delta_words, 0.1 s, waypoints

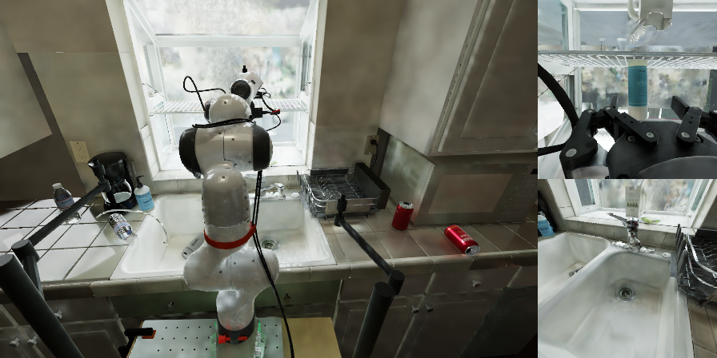R -106 221 1226, -2 22 98, -100 2 -2, 87. Camera 735, 0 48 88, 100 0 0

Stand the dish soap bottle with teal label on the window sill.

R left 14 up 21 away 39 tipaway 2 ccw 1 tipleft 1 open 1
